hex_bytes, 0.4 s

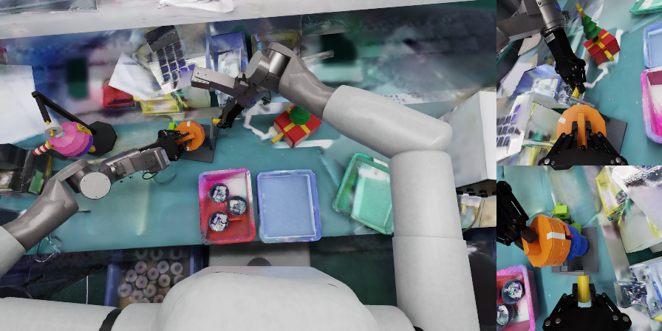R -108 737 341, -52 85 -7, 15 18 97, 18. L -199 698 276, 70 45 56, 30 52 -80, 12. Camera 855, -3 96 27, 100 4 0

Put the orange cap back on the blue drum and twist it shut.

800800800800800800FFF7DA8018198097E8816FFF
